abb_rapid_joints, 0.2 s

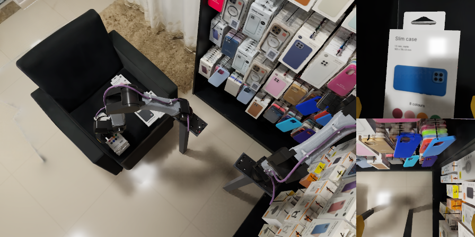R joints -13 78 98 -83 -5 -12, 279 -258 612, 47 -1 -88, 1 -100 2, 93. L joints 139 138 56 19 13 48, -287 506 154, -18 45 -87, 98 2 -19, 92. Camera -346 -40 1473, 26 22 -94, 65 -76 0
T_ROB_R: MoveAbsJ [-13.0,77.6,97.9,-82.8,-5.2,-12.3], vmax, fine, tool0;
T_ROB_R: g_MoveTo 93.0;
T_ROB_L: MoveAbsJ [139.2,138.4,55.9,18.6,13.0,47.8], vmax, fine, tool0;
T_ROB_L: g_MoveTo 91.6;

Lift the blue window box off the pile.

T_ROB_L: MoveAbsJ [141.6,142.0,57.7,17.4,16.7,53.4], vmax, fine, tool0;
T_ROB_L: g_MoveTo 93.0;
